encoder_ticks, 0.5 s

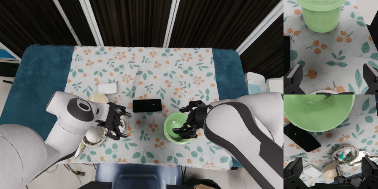R joints 19 -25 -18 -158 36 133 47, 380 -145 236, 7 54 -84, -91 37 17, 85. L joints -21 3 14 -150 -67 126 97, 370 59 128, -11 -73 -67, -99 10 4, 85. Camera 251 -2 828, 36 1 -93, 4 -100 1
2269,1764,1839,255,2457,3566,2582,85,1806,2078,2205,336,1281,3483,3156,85

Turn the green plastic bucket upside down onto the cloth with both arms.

2214,1732,1698,247,2452,3460,2384,85,1802,2195,2171,394,1155,3443,3267,85
